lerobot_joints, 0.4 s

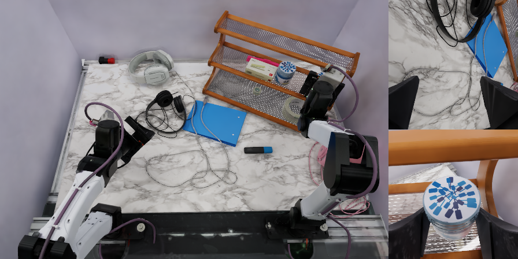R joints -7 95 47 42 25 2, 465 -429 193, 85 -52 -10, -53 -85 1, 60. L joints -11 51 30 -16 5 -52, 270 214 139, 77 -23 -60, 31 -69 66, 89. Camera -160 37 961, 50 0 -87, 0 -100 0
{"right_j1.pos": -7.2, "right_j2.pos": 94.9, "right_j3.pos": 47.4, "right_j4.pos": 41.8, "right_j5.pos": 24.6, "right_j6.pos": 1.6, "right_grip.pos": 68, "left_j1.pos": -10.5, "left_j2.pos": 50.5, "left_j3.pos": 29.6, "left_j4.pos": -16.0, "left_j5.pos": 5.3, "left_j6.pos": -51.7, "left_grip.pos": 100}

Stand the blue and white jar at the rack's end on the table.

{"right_j1.pos": -6.8, "right_j2.pos": 91.0, "right_j3.pos": 47.3, "right_j4.pos": 37.6, "right_j5.pos": 25.1, "right_j6.pos": 1.6, "right_grip.pos": 50, "left_j1.pos": -10.5, "left_j2.pos": 50.5, "left_j3.pos": 29.6, "left_j4.pos": -16.0, "left_j5.pos": 5.3, "left_j6.pos": -51.7, "left_grip.pos": 100}
